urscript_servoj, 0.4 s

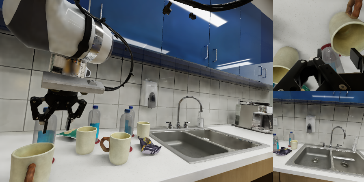R joints -75 -37 118 -106 36 135 6, 448 519 159, 24 10 -96, -36 93 1, 54. Camera 32 441 271, 91 -40 6, -40 -91 8
servoj([-1.3033, -0.6528, 2.0625, -1.8575, 0.6308, 2.3531, 0.1039])
rq_move(97)

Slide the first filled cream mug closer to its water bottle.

servoj([-1.3261, -0.6829, 2.0812, -1.8334, 0.6374, 2.3453, 0.1301])
